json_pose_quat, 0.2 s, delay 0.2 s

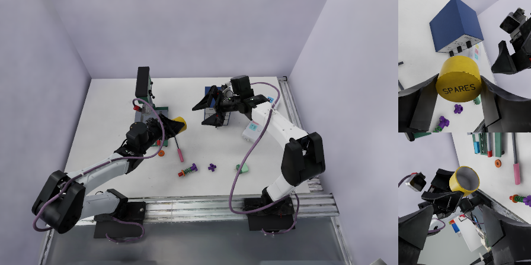R 314 -31 249, 23 85 -47, -22 -43 -88, 80. L 300 69 198, 79 -59 -17, -30 -60 74, 64. Camera -184 -2 954, 51 -2 -86, -3 -100 1
{"right": {"position": [0.314, -0.031, 0.249], "rotation": [0.511, -0.844, 0.157, -0.042], "gripper": 0.080}, "left": {"position": [0.300, 0.069, 0.198], "rotation": [0.438, 0.761, 0.077, 0.471], "gripper": 0.064}}

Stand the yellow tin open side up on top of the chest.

{"right": {"position": [0.312, 0.003, 0.256], "rotation": [0.593, -0.793, 0.138, 0.036]}, "left": {"position": [0.312, 0.077, 0.249], "rotation": [0.521, 0.669, 0.065, 0.526], "gripper": 0.023}}
